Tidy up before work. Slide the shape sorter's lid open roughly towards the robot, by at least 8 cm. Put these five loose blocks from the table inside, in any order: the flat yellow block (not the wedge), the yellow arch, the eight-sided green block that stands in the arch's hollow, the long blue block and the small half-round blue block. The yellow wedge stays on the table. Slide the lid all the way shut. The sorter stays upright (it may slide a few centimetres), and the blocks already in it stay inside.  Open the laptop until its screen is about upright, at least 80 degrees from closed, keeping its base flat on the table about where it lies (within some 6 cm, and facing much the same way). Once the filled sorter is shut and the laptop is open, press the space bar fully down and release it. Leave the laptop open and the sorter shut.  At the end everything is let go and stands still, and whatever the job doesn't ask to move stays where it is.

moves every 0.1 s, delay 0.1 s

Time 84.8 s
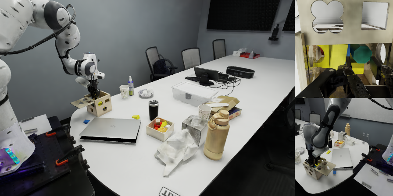C526 R394630517491599507422488561037e393488424

R502479499
R504460497
R506446494
R525451479497505503500
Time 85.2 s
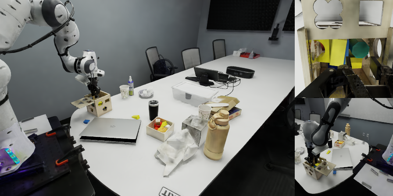C526 R395624517491599509422487561037e393484422

R542462465495510505500
R551481450493518509500
R551497442492525513500
R534507442491531516505
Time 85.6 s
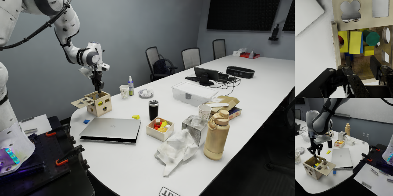C526 R408613509488599507431486572037e396475414

R518510446492534518505
R502511452493536519507
R493510456493538520500
R486513458493539520506
